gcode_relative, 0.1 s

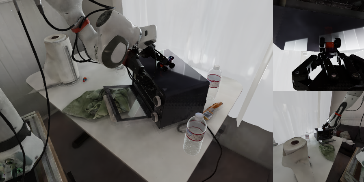R 643 -69 242, 72 -8 -69, 10 99 0, 28. Camera 155 -573 634, 42 66 -62, 81 -58 -6

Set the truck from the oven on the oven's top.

G91 G1 X0.0 Y0.0 Z0.0 A0.0 B0.0 C0.0 S0.1
